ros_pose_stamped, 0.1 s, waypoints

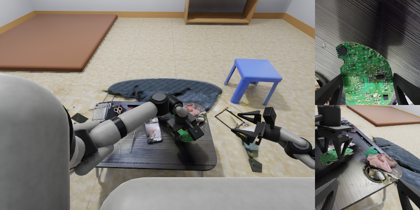R 443 -257 165, 57 79 -21, 82 -55 15, 79. L 451 -54 73, -10 -18 -98, -52 85 -10, 66. Base. Camera 61 59 656, 70 0 -71, 0 -100 0
right_pose: {position: {x: 0.4426, y: -0.2573, z: 0.1650}, orientation: {x: -0.664, y: -0.408, z: -0.578, w: 0.242}}
right_gripper: {position: 0.0791}
left_pose: {position: {x: 0.4514, y: -0.0537, z: 0.0729}, orientation: {x: 0.264, y: -0.959, z: 0.072, w: 0.071}}
left_gripper: {position: 0.0657}
base: {forward: 0.0000, left: 0.0000, turn_left: 0.000}

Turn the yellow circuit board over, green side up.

right_pose: {position: {x: 0.4426, y: -0.2773, z: 0.1650}, orientation: {x: -0.693, y: -0.385, z: -0.573, w: 0.210}}
right_gripper: {position: 0.0803}
left_pose: {position: {x: 0.4564, y: -0.0587, z: 0.0479}, orientation: {x: 0.233, y: -0.972, z: 0.009, w: 0.018}}
left_gripper: {position: 0.0556}
base: {forward: -0.0001, left: 0.0000, turn_left: -0.001}
